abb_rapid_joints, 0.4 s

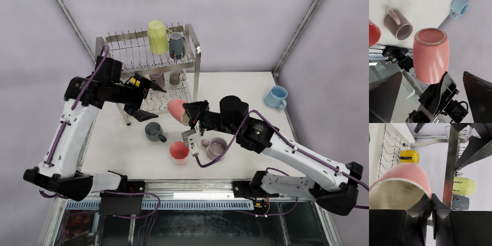R joints 55 64 63 -14 -13 -85, 220 11 351, 37 90 -24, 22 16 96, 6. L joints -18 77 95 -72 29 -80, 244 110 349, 36 -62 -70, 65 -37 67, 90. Camera -125 2 848, 50 2 -87, 0 -100 -2
T_ROB_R: MoveAbsJ [54.6,63.6,62.6,-14.0,-13.0,-84.9], vmax, fine, tool0;
T_ROB_R: g_MoveTo 6.1;
T_ROB_L: MoveAbsJ [-17.7,76.9,95.5,-71.9,29.2,-80.0], vmax, fine, tool0;
T_ROB_L: g_MoveTo 90.5;

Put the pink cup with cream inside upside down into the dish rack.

T_ROB_R: MoveAbsJ [54.7,63.6,62.9,-14.1,-12.8,-84.7], vmax, fine, tool0;
T_ROB_R: g_MoveTo 0.0;
T_ROB_L: MoveAbsJ [-21.0,79.9,92.4,-66.2,27.8,-82.2], vmax, fine, tool0;
T_ROB_L: g_MoveTo 90.8;
